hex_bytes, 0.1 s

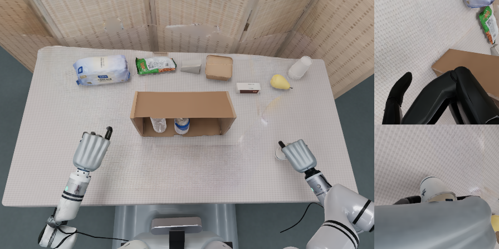R 441 867 198, 3 96 29, -51 -23 83, 58, tips -1 95 125, -13 139 143, -18 80 87, -32 84 75, -49 86 65. L -255 754 212, 18 83 53, 48 -55 68, 69, tips 23 83 131, 41 140 145, 31 82 79, 47 86 69, 60 82 57. Camera 969, 4 94 33, 100 -4 0

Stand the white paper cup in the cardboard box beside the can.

8FA8BA7FE80481D795707800800800800800800800800800800800800800800800800800800800800800420800800800800800800800800800800800800800800800
